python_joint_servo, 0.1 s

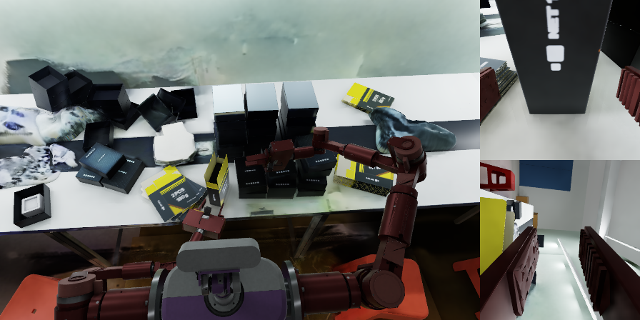R joints 10 62 -36 -73 38 -69 -37, 489 -105 317, -18 98 10, -9 -12 99, 26. L joints 61 69 -1 -112 41 71 -82, 446 55 54, 90 -33 -30, -34 -94 0, 78. Camera -121 -29 1202, 57 -4 -82, -7 -100 0
right.servo_j([0.182, 1.080, -0.634, -1.275, 0.657, -1.206, -0.652])
right.gripper.move(0.026)
left.servo_j([1.064, 1.202, -0.023, -1.956, 0.723, 1.240, -1.437])
left.gripper.move(0.078)

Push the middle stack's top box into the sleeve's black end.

left.servo_j([1.086, 1.187, -0.013, -1.997, 0.743, 1.269, -1.422])
